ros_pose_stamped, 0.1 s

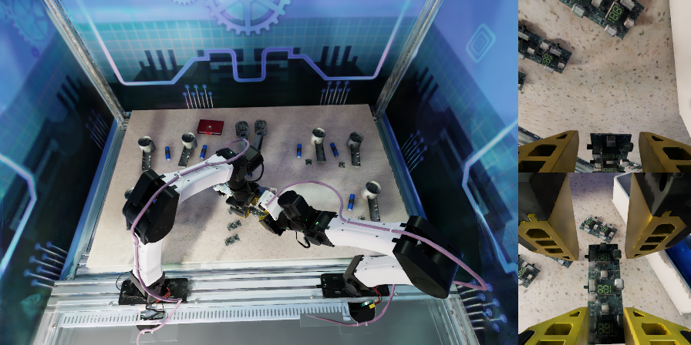R 209 -39 74, 43 61 -67, 82 -58 0, 24. L 240 10 68, -17 -24 -96, 83 -56 -1, 43. Camera -147 -8 901, 54 -2 -84, -3 -100 0
right_pose: {position: {x: 0.2094, y: -0.0393, z: 0.0742}, orientation: {x: -0.810, y: -0.421, z: -0.363, w: 0.187}}
right_gripper: {position: 0.0242}
left_pose: {position: {x: 0.2398, y: 0.0096, z: 0.0677}, orientation: {x: 0.873, y: 0.465, z: -0.135, w: 0.066}}
left_gripper: {position: 0.0427}

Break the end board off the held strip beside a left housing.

right_pose: {position: {x: 0.2093, y: -0.0394, z: 0.0740}, orientation: {x: -0.810, y: -0.421, z: -0.363, w: 0.187}}
right_gripper: {position: 0.0142}
left_gripper: {position: 0.0335}
